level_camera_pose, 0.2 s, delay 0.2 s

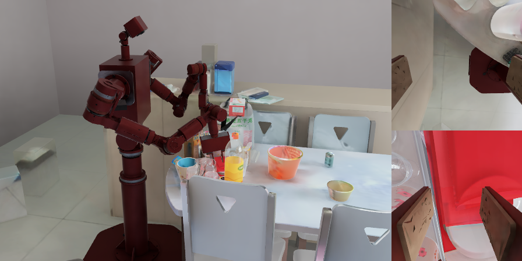R 112 818 1807, 16 98 15, 98 -17 8, 35. L 45 725 2252, 1 100 -2, -11 -2 -99, 74. Camera 897, 0 34 94, 100 0 0
R528704702516598515598483508035 L511681813501600498489498401074

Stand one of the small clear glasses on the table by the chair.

R527690701523596513597476508042
